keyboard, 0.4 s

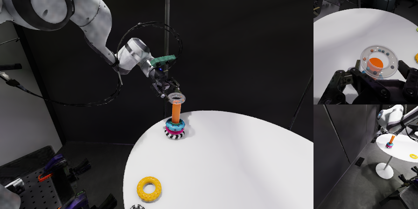R 80 315 645, 57 56 -60, -72 -2 -70, 83. Camera 528, -1 48 88, 100 1 0

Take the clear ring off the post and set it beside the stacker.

> a34 r6 s46 q2 x21
